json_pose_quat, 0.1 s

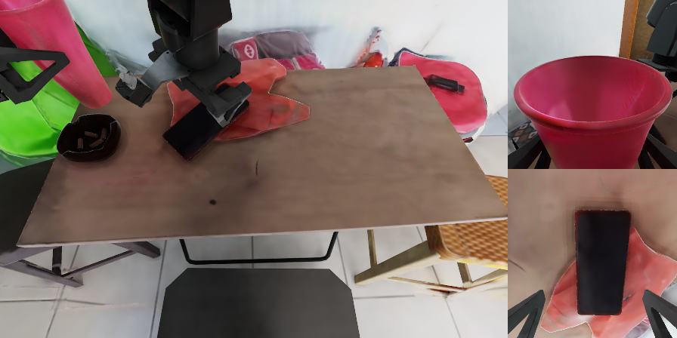R 495 103 95, 9 9 -99, 68 73 13, 97. L 529 309 167, 55 -83 -8, -84 -55 0, 75. Base. Camera 218 21 361, 49 0 -87, 1 -100 1
{"right": {"position": [0.495, 0.103, 0.095], "rotation": [0.024, 0.365, 0.929, 0.059], "gripper": 0.097}, "left": {"position": [0.529, 0.309, 0.167], "rotation": [0.321, 0.646, -0.351, 0.596], "gripper": 0.075}, "base": [0.000, 0.000, 0.000]}

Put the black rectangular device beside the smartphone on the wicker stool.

{"right": {"position": [0.498, 0.115, 0.093], "rotation": [0.016, 0.363, 0.930, 0.060], "gripper": 0.098}, "left": {"rotation": [0.322, 0.647, -0.352, 0.595], "gripper": 0.068}, "base": [0.000, 0.000, 0.002]}
